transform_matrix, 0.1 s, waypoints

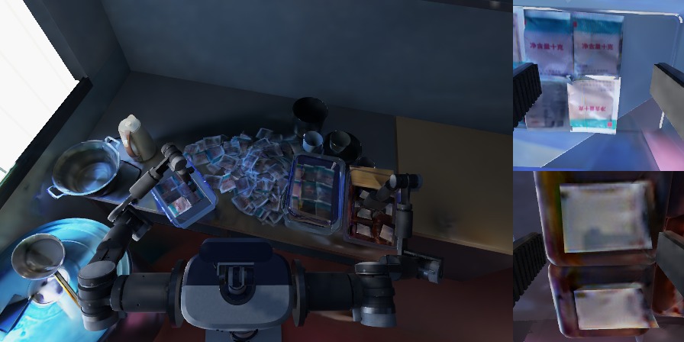R 407 -588 121, 1 0 -100, -29 -96 0, 74. L 549 266 144, 5 -6 -100, -76 -65 0, 73. Camera -128 -27 1410, 51 -3 -86, -1 -100 2
right matrix: 0.956 -0.292 0.013 0.407 -0.292 -0.956 0.000 -0.588 0.013 -0.004 -1.000 0.121; gripper: 0.074
left matrix: 0.644 -0.763 0.054 0.549 -0.760 -0.647 -0.063 0.266 0.083 0.000 -0.997 0.144; gripper: 0.073

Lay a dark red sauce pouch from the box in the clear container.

right matrix: 0.959 -0.283 0.008 0.402 -0.283 -0.959 0.005 -0.587 0.007 -0.007 -1.000 0.086
left matrix: 0.870 -0.491 0.039 0.541 -0.489 -0.870 -0.061 0.243 0.064 0.034 -0.997 0.206; gripper: 0.075
